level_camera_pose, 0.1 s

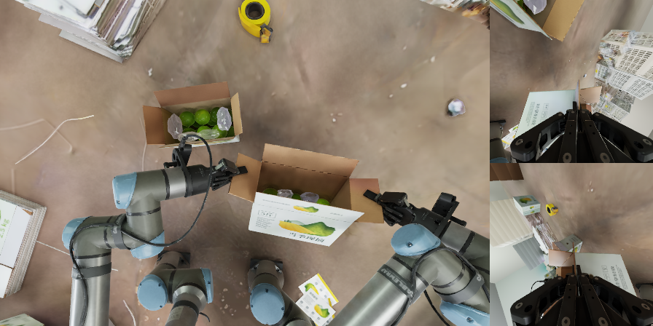R 294 718 -89, -71 56 44, 17 73 -66, 4. L -51 718 -23, 82 56 15, 40 -73 55, 3. Camera 1108, -6 100 0, 100 6 0
R574679228429556544517573434004 L487680244582556515540427555003

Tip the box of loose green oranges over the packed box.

R559679234425556536517568429000 L471679244581556518533432565000
